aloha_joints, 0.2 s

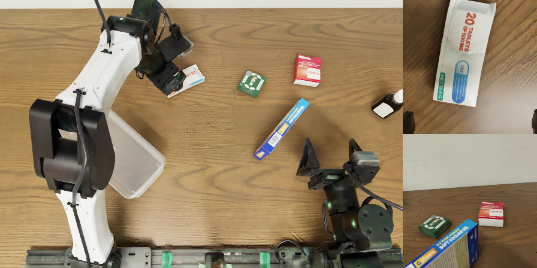R joints 4 0 0 -4 2 5, 244 -242 186, 100 3 -8, 2 -99 -10, 94. L joints -12 123 104 -56 12 35, 457 120 103, 19 -25 -95, -74 -67 2, 79. Camera 61 34 787, 33 0 -95, 0 -100 0
[-0.216, 2.150, 1.815, -0.975, 0.217, 0.605, 0.84, 0.076, 0.000, 0.002, -0.071, 0.035, 0.083, 1.00]

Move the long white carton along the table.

[-0.244, 2.282, 2.031, -1.080, 0.191, 0.701, 0.83, 0.076, 0.000, 0.002, -0.071, 0.035, 0.083, 1.00]
